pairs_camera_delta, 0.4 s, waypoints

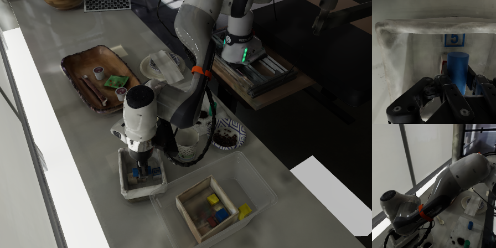R -150 160 933, -11 67 73, 24 74 -64, 29. Camera 871, 0 -65 -76

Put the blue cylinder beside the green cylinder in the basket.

rotation rx=+0.0 ry=-0.2 rz=+0.1 grip=+15
